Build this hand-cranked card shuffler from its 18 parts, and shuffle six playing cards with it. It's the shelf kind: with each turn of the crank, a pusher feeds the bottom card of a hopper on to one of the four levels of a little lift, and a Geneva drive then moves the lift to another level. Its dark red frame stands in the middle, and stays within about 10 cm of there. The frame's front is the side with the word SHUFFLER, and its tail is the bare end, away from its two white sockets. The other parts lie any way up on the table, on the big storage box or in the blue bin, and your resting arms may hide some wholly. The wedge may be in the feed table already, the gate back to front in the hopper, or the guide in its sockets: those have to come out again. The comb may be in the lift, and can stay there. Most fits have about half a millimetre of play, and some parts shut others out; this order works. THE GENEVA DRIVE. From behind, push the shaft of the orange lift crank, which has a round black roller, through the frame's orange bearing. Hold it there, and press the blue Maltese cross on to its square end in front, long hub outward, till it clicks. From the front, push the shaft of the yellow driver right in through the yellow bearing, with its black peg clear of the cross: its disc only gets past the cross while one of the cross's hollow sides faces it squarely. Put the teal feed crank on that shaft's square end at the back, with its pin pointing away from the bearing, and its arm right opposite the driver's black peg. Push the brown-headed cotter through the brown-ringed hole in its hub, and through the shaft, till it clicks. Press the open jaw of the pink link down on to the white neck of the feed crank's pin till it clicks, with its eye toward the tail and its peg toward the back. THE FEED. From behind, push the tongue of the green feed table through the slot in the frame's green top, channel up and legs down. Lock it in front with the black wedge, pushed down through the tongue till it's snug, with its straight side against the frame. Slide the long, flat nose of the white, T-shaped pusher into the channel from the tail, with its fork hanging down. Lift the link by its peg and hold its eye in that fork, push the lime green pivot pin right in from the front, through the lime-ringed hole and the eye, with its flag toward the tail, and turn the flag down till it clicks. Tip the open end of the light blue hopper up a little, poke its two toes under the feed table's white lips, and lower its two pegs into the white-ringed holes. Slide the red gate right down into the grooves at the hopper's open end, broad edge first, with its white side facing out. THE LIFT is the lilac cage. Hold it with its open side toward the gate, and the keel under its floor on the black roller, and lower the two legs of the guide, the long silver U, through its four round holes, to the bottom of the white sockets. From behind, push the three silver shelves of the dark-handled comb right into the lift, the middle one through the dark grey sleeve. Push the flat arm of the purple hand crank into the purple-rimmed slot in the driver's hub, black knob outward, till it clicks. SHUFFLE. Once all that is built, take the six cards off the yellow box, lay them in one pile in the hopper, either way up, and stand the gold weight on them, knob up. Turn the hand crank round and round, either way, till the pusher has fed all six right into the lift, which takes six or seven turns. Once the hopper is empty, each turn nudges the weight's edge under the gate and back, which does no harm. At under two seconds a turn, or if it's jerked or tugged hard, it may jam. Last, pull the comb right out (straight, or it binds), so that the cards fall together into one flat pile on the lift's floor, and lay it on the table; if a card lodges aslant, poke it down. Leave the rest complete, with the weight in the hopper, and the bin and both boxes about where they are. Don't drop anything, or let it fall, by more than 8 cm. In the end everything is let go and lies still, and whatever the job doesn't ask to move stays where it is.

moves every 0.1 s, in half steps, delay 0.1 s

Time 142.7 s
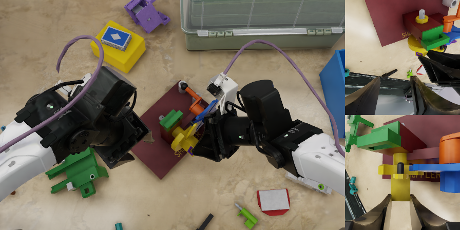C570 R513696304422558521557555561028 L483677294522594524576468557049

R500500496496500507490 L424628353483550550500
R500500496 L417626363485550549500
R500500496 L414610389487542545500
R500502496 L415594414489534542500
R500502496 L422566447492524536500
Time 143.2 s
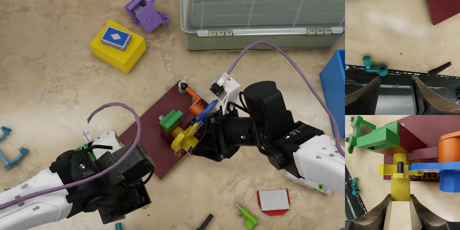C570 R513696304420556521556557560028 L478699270511599512592485536049

R500500496 L425550462493518535500
R500500496 L429534471494514533500
R500500496 L428528473494512533500
R500502496 L428526473493512535500
R500500496 L426526472493512535500
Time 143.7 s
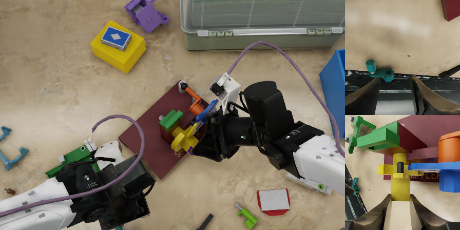C570 R513696304420556521556557560028 L478703268511599513593485532049

R500500496 L426524472491512534500
R500500496 L425524471490512536500
R500500496 L429522471489510533500
R500500496 L437514473489508528500
R500500496 L448508474490504522500
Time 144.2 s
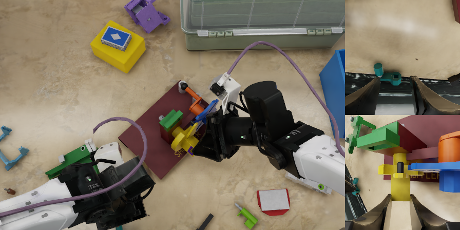C570 R513696304420556521556557560028 L474706267506599513595491529049

R500500496 L461502479492502519500
R500500496 L473500483493500512500
R500500496 L482498488495498509500
R500502496 L490498493
R500502496 L497498496
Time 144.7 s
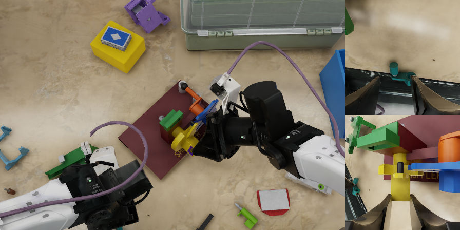C570 R513696304420556521556557560028 L469707265498600510596500527049

R500500496
R500500496 L506498501
R500500496 L505498503
R500502496 L505498503
R500500496 L505498503
L505498503
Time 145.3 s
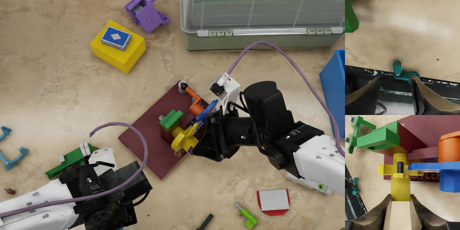C570 R513696304420556521556557560028 L468707264496600509596501527049

L505498503
L505498503
L504498502
hold
L504508505499500497500
L506514506
L508520506497498496500
L508526506496500495500
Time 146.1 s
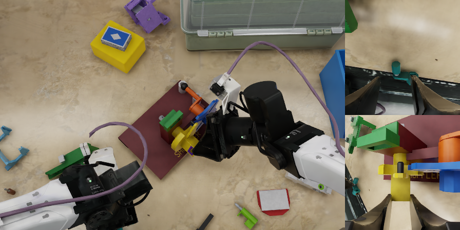C570 R513696304420556521556557560028 L469707264497600509596500528049

L504526502
L497526501
L496526498498502499500
L492526498
L494522499
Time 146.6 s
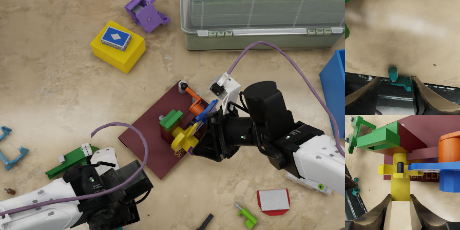C570 R513696304420556521556557560028 L470710265498600509596499528049

L494518499
L497514501
L496512500
L494512499
L494512499
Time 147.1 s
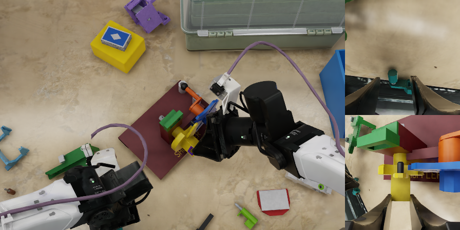C570 R513696304420556521556557560028 L470711265499600509596499528049

L494510499
L496506498
hold
hold
hold
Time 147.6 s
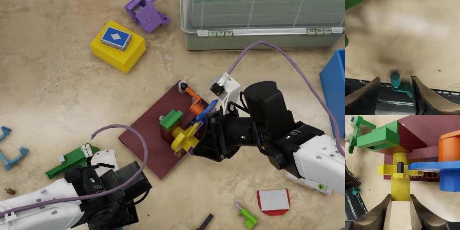C570 R513696304420556521556557560028 L469712265498600509596500527049

hold
L500500500500500500460
L500500500499500502460
L500500500499500502462
L500500500500500500486
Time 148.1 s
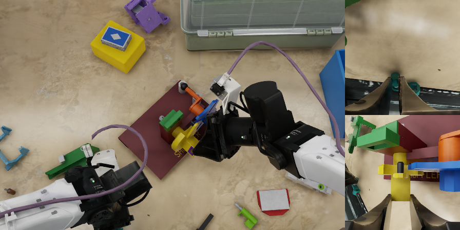C570 R513696304420556521556557560028 L469712265498600508596500527014

L500500500500500500487
L500500500500500500487
L500478500
L499454502
L501456503
L504460505
L500476500
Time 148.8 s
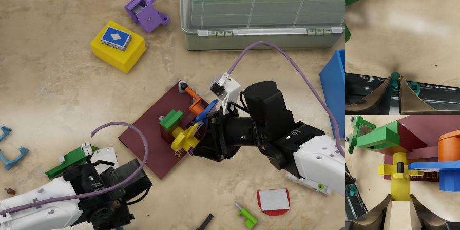C570 R513696304420556521556557560028 L469709265498600509596499527014

L496486498
L500486500
L504486502
L505486503
L505488503
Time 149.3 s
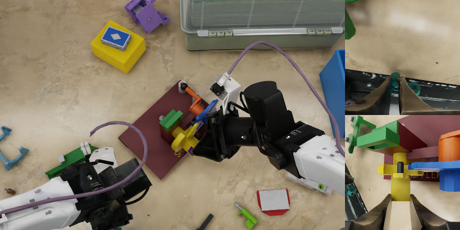C570 R513696304420556521556557560028 L469708265498600508596500527014

L504494502
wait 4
L502504501
L504508502
L504518502
L504526502501500498490
L504526502
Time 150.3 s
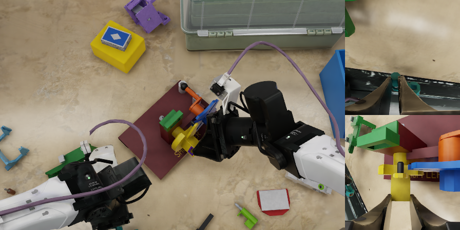C570 R513696304420556521556558560028 L469707265499600509596499527014

L498530499500500500490
L493532496
L489534494497500505490
L489528494
L493522496
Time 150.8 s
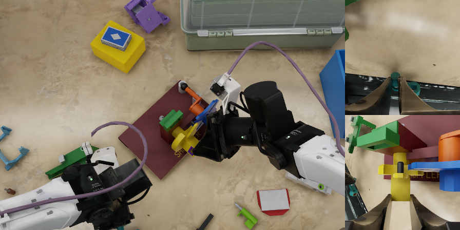C570 R513696304420556521556558560028 L469710265499600509596499527014

L495518497
L493516496499500502514
L493516496499500502507
L495520493499500502506
L496522491
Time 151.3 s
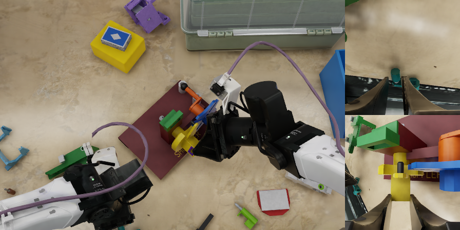C570 R513696304420556521556558560028 L469711265499600508596499527022

L499518493
L503512495
L502508496
L502506496
L500506496
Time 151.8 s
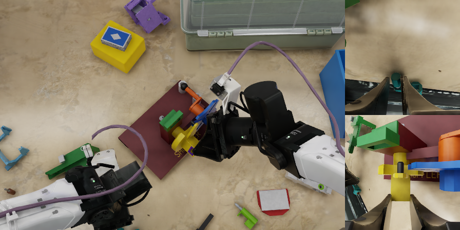C570 R513696304420556521556558560028 L469713265498600508596500527021

L500504496
L500504496
L500504496
L500504496
hold
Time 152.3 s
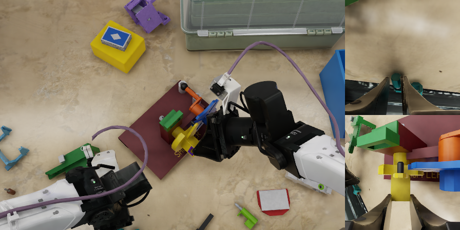C570 R513696304420556521556558560028 L469713264498600508596500527021

hold
hold
hold
L500498500500502500480
L500498500500502500480
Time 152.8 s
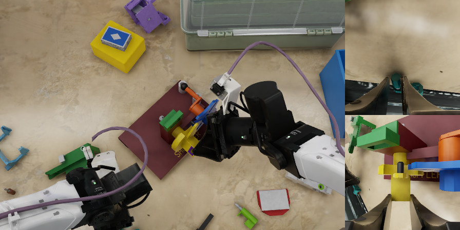C570 R513696304420556521556558560028 L469713264498600508596500528017

L500498500500502500487
L500498500500502500487
L500500500500502500487
L495484497498500504490
L490468493
L496454498
L507442504502500496490
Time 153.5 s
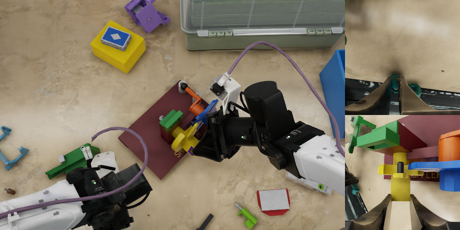C570 R513696303420556521556558560028 L468713263497600507596501527014

L510452507
L503468504
L496482498
L498486499
L502486501
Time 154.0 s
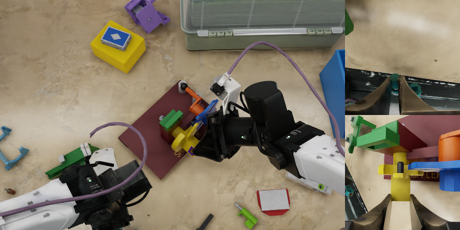C570 R513696303420556521556558560028 L469708264498600508596500527014

L504486502
L505488503
L505490503
L502496501
hold
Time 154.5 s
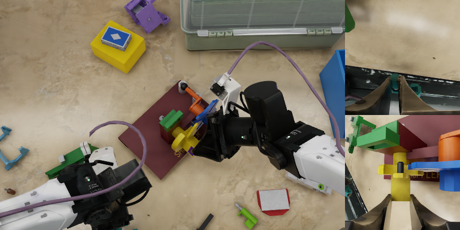C570 R513696303420556521556558560028 L469706264499600509596499527014

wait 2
R502504501501502498490 L501490503
R504506502 L501478503499498502490
R507512504500504496490 L520448526502492492490
R509516505499506493490 L537422549505484482490
R505510503500504496490 L551406586510476469490
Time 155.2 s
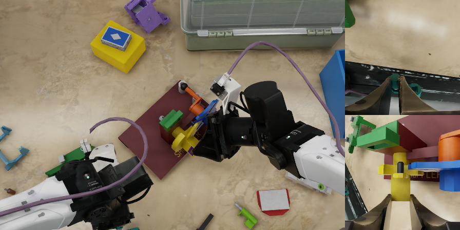C570 R513696303420556521556558560028 L471701266500600509596497528014

R502504501500502500490 L553402612514468460490
R501502503 L547410634519466456490
R499500502 L543416645522468455490
L537422660530470452490
L532424674534470453490
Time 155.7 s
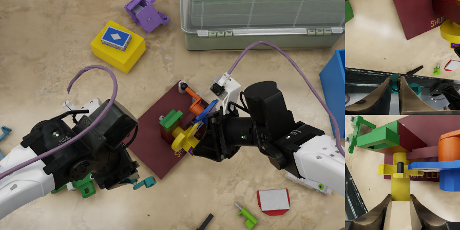C570 R513696303420556521556558560028 L479683288520595522583471548014

L519436680538474454490
L509440688541476456490
L494446694545478458490
L483448697550480461490
L470462692553484465490
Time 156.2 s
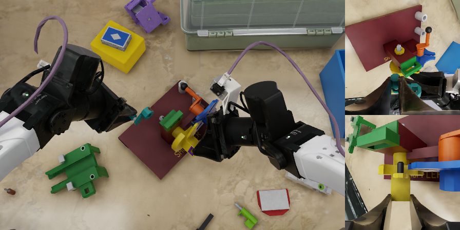C570 R513696303420556521556558560028 L477674318533583544561445557014

L461474688556486467490
L460504660551492473490
L463536630546496477490
L482578576534502484490
L496600541525506486490
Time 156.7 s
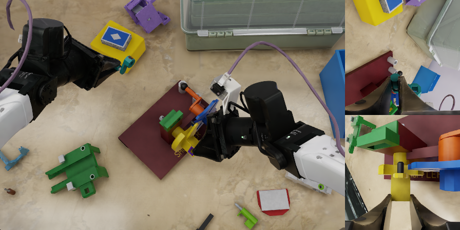C570 R513696303420556521556558559028 L468679345538567564544427551014

L524608493516510491490
L542606459510510490490
L554580438509508491490
L564554432508508493490
L556520455513504493490
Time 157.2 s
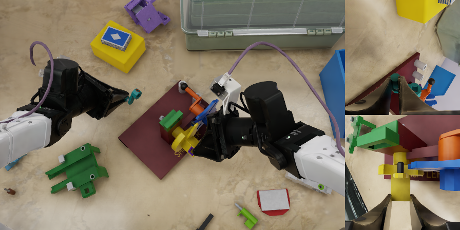C570 R513696303420556521556558559028 L471703335543569558545428553014

L544496476514498494490
L532482492517496493490
L527476496517494493490
L521476500515496492490
L517476502514496494490
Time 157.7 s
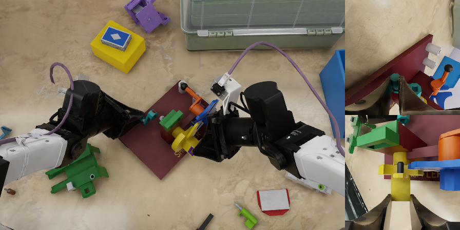C570 R513696303420556521556558559028 L480707326545569556546428551014

L510478507514496494490
L506480510514496496490
L503480511512498495490
L502480513512498495490
L502480513513498493490
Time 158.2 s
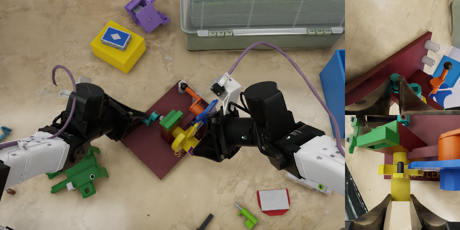C570 R513696303420556521556558559028 L481707326545569557546428551014

L503480511512498495490
L503482511512498495490
L502486510509498496490
L502490508508500498490
L501496503
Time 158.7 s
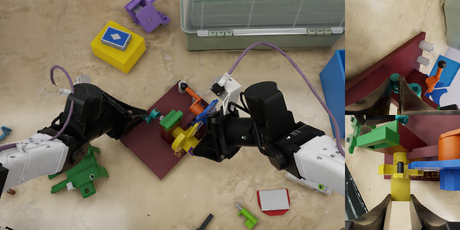C570 R513696303420556521556558559028 L481705327546565560544424548014

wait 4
L501504494496502500490
L504506488494504499490
L507506488494504499490
L507506488493504501490
L508508484493506501490
L511508483493506501490
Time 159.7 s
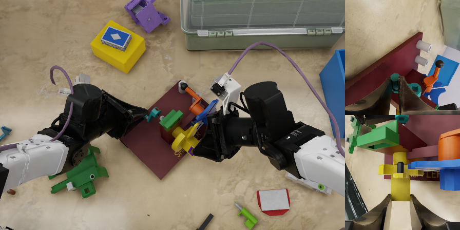C570 R513696303420556521556558559028 L482704327546564561544423547014

L511508483493506501490
L512508482493504501490
L509508482493504501490
L507508483493502501490
L502504492496500500490
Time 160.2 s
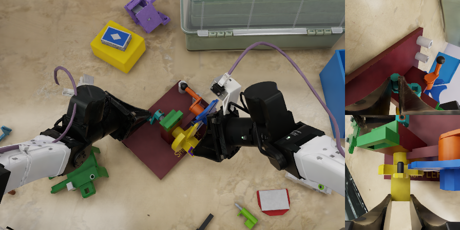C570 R513696303420556522556558559028 L483704326548564560545423546014

L500502496499498502490
hold
hold
hold
hold
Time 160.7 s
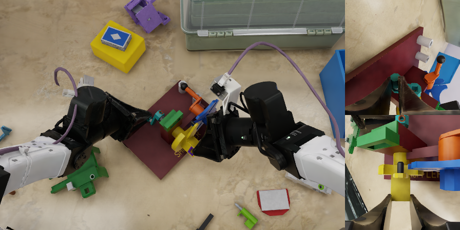C570 R513696303420556522556558559028 L484704325547564561545423546014

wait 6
L501502498
L503504499
L505504496
L508504493
L510502490
L513502489
L510502490
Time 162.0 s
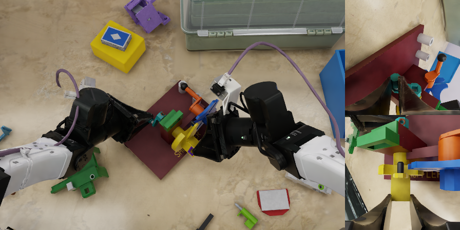C570 R513696303420556522556558559028 L485704324547564560545424547014

L507502495
L505502496
L504504497
L504504497
L504504497
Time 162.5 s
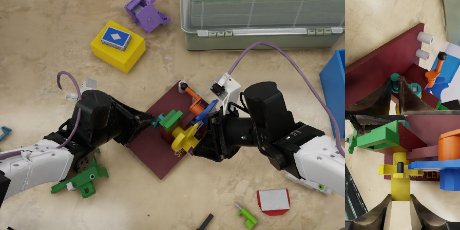C570 R513696303420556522556558559028 L485704323546564561545424547014

L504504497
L504504497
L500500500
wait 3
R501500498 L499500502500500500490
L496500503
L496500503500498500520
L496500503500498500520
L497500501500498500518
L497500501
L482488495
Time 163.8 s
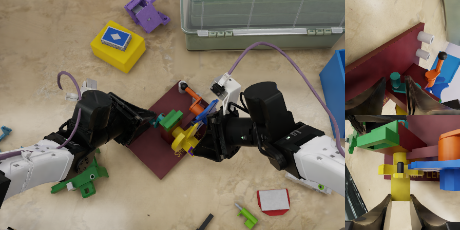C570 R513696303420556522556558559028 L486704323546565561545424547032

L471480491
L463474489
L468480492
R499498497506500494490 L466494491
R499498497511500488490 L468504488494502506500
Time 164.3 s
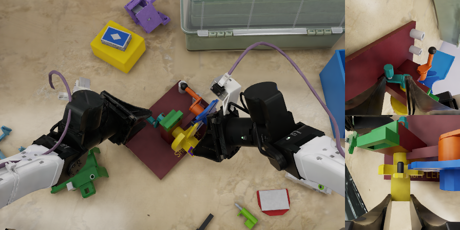C570 R513696303420556522556558559028 L483698322547562563542422545032

R499498497512500486490 L471508487494502506500
R500498496520500479490 L479506493495502504500
R500498496526500473490 L484508496
R500498496531500467490 L487510495
R500498496532500465490 L488508498
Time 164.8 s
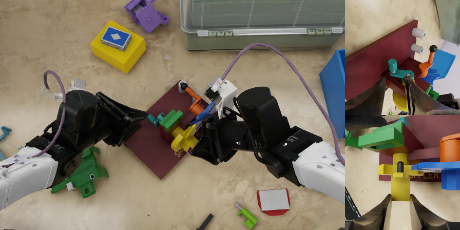C570 R513695303426561529562545564028 L481698321547563561543423546032

R500498496533500463490 L487508500
R500498496533500463490 L488506501
R502498496532500461490 L493504501
R502500496532498461490
R502500496533498459490
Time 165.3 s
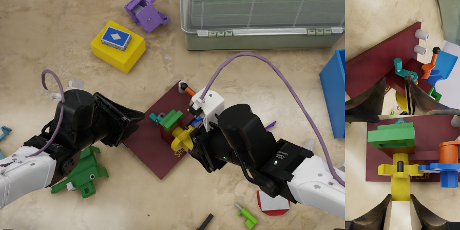C570 R513695303439566544569516571028 L479699321547565561544424547032

R502500496532500458490
R502500496532500458490
R502500496532500458490
R500500500532500458490
R499500502532500458490
